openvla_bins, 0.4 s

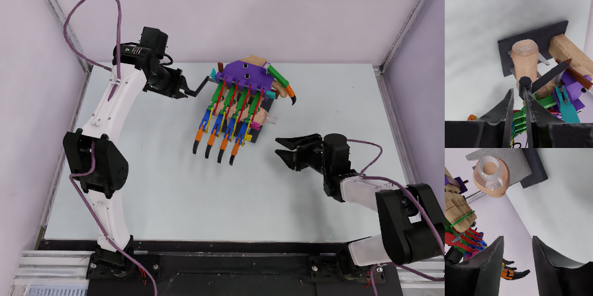R 176 -6 985, -51 -42 75, 3 86 51, 34. L -114 -164 954, 19 8 98, 33 -94 2, 11. Camera 958, -1 -51 -86

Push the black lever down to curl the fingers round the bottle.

128 128 128 128 128 128 100 128 136 138 132 128 126 34
